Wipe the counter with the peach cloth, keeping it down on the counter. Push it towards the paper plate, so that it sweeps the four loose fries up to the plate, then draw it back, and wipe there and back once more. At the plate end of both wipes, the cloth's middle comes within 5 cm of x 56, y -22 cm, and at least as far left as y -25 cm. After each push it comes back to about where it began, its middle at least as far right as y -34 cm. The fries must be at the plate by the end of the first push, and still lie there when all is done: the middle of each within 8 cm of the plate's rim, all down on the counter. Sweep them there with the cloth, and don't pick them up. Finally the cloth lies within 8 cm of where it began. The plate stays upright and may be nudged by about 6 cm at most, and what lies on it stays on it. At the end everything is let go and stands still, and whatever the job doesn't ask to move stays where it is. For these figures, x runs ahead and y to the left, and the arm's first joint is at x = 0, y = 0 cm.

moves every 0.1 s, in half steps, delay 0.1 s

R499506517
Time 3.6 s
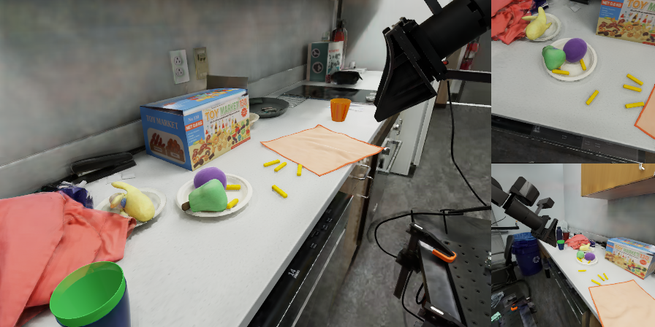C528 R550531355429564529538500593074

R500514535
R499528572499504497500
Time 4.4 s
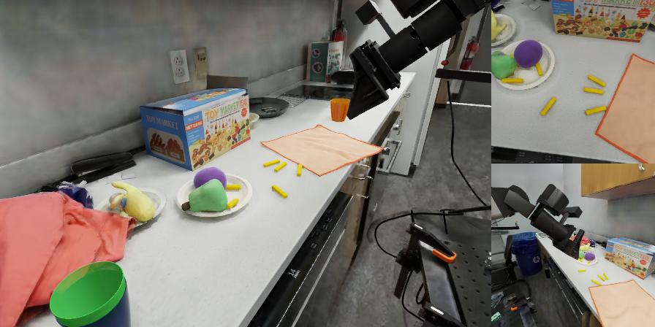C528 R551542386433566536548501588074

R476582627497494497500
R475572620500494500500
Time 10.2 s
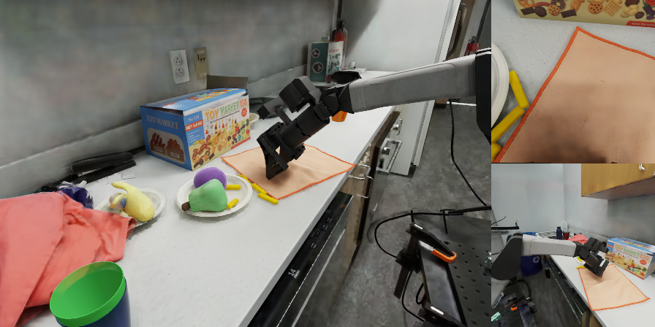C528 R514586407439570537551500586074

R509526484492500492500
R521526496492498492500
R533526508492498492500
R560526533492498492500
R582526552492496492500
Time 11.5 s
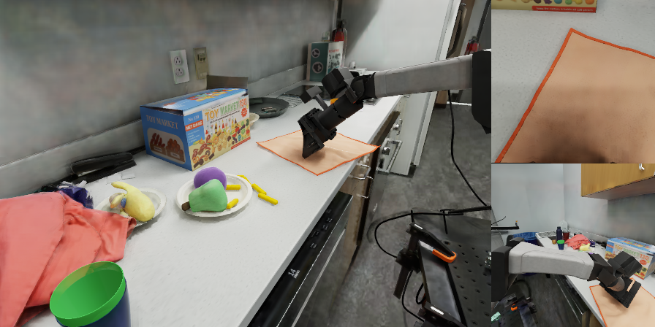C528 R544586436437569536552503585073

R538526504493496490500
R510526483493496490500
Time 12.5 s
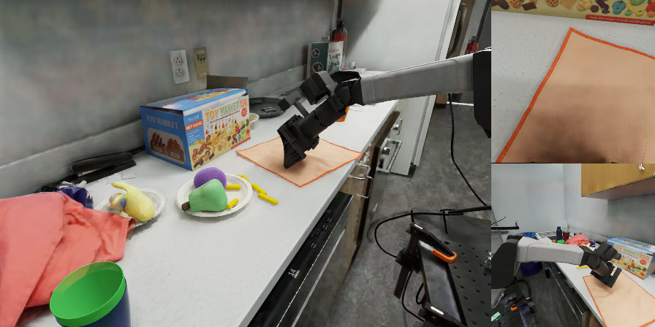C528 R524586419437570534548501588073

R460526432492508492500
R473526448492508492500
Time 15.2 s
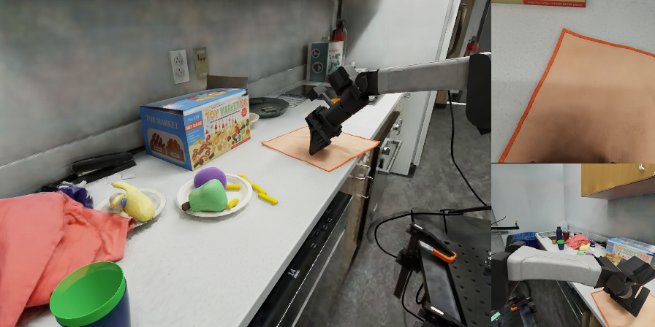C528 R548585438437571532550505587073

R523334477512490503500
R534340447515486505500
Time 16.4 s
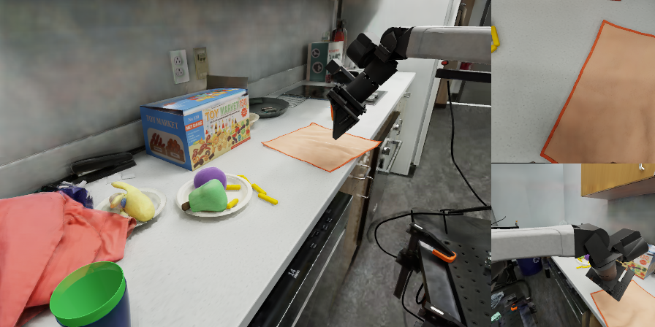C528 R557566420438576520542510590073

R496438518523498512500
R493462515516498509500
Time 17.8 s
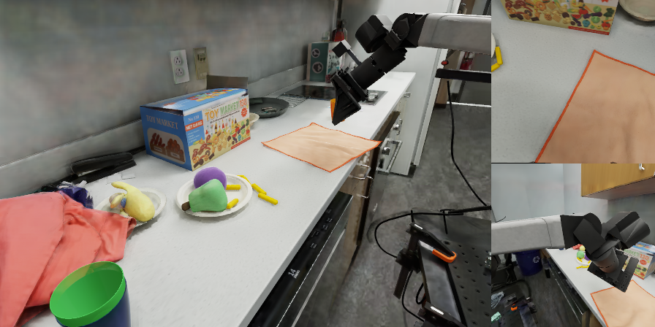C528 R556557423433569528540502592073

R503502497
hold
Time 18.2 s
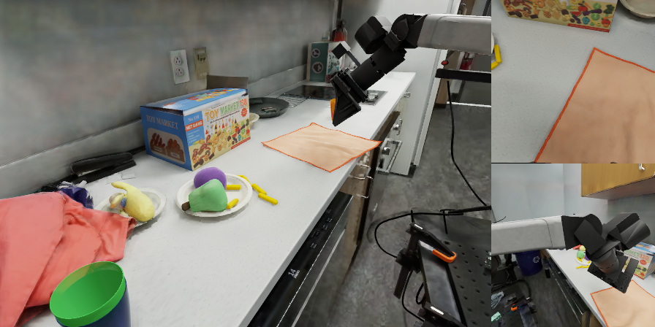C528 R557557423434570528540502592073

hold
hold
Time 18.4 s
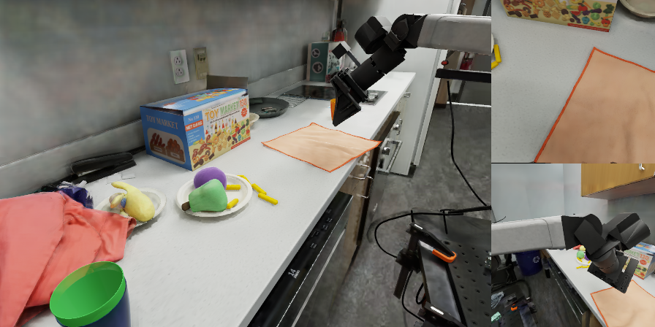C528 R557557423434570528540502592073

hold
hold
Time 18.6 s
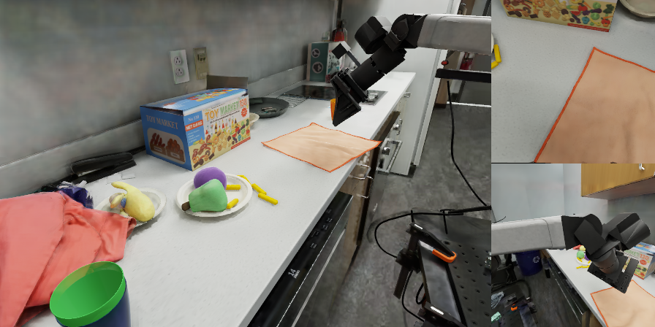C528 R557557423434570528540502591073

hold
hold
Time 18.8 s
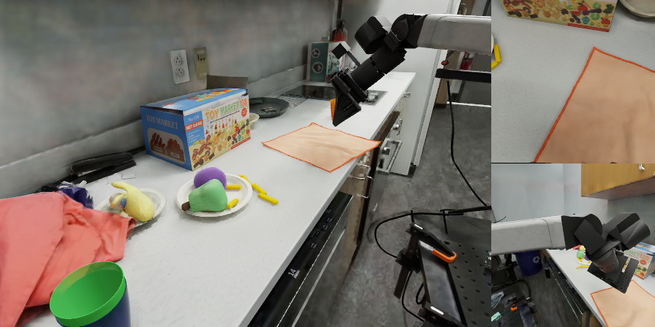C528 R557557423434570528540502591073

hold
hold
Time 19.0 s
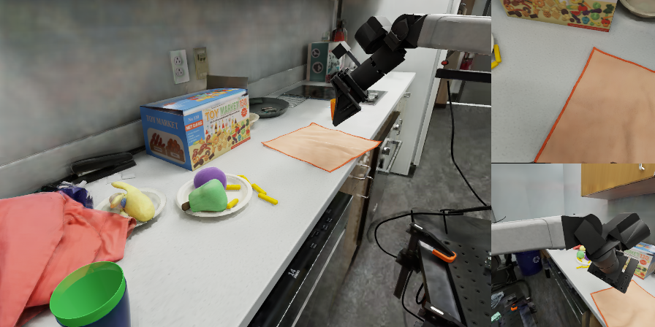C528 R557557423434570528540502591073

hold
hold
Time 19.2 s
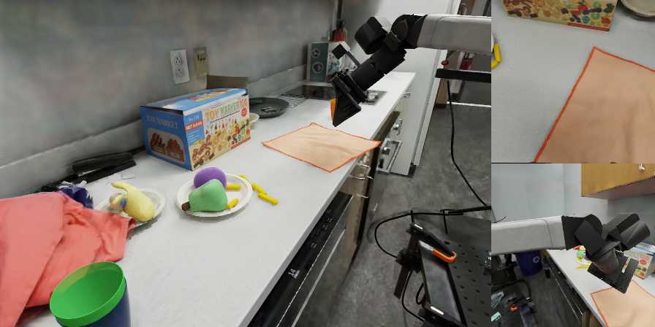C528 R557558423434570528540502591073

done
